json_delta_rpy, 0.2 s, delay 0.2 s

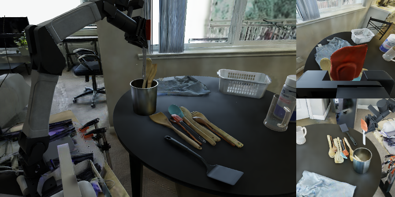R 525 52 350, 87 0 -49, 7 -99 14, 20. Camera 4 -559 498, 59 67 -45, 74 -67 -1

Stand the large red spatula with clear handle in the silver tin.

{"arm": {"position": {"x": 12.9, "y": 1.8, "z": -7.9}, "rotation": {"roll": 0.8, "pitch": -0.9, "yaw": -0.6}, "grip": 0.00}}
